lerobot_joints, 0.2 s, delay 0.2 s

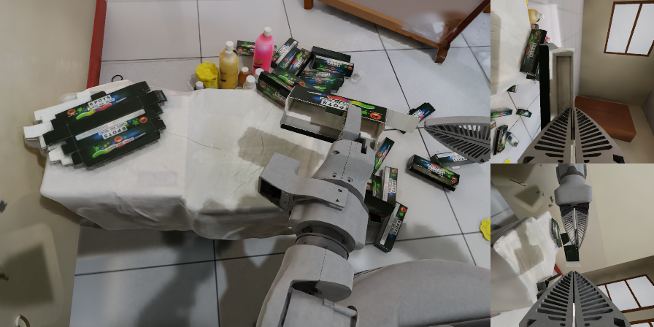R joints -33 -53 -45 -97 -27 29 1, 541 24 511, 49 86 -14, 33 -4 94, 0. L joints 62 -7 -26 -116 -117 50 42, 570 161 519, 84 -48 -23, 26 0 96, 3. Camera 318 392 908, 42 -10 -90, -12 -99 6
{"right_j1.pos": -32.5, "right_j2.pos": -53.1, "right_j3.pos": -44.6, "right_j4.pos": -96.8, "right_j5.pos": -26.6, "right_j6.pos": 29.1, "right_j7.pos": 0.7, "right_grip.pos": 0, "left_j1.pos": 61.6, "left_j2.pos": -6.6, "left_j3.pos": -26.2, "left_j4.pos": -115.5, "left_j5.pos": -116.9, "left_j6.pos": 49.7, "left_j7.pos": 42.4, "left_grip.pos": 2}

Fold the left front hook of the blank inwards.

{"right_j1.pos": -29.8, "right_j2.pos": -48.0, "right_j3.pos": -46.5, "right_j4.pos": -94.6, "right_j5.pos": -28.2, "right_j6.pos": 27.1, "right_j7.pos": 2.7, "right_grip.pos": 0, "left_j1.pos": 61.6, "left_j2.pos": -6.6, "left_j3.pos": -26.2, "left_j4.pos": -115.5, "left_j5.pos": -116.9, "left_j6.pos": 49.7, "left_j7.pos": 42.4, "left_grip.pos": 0}
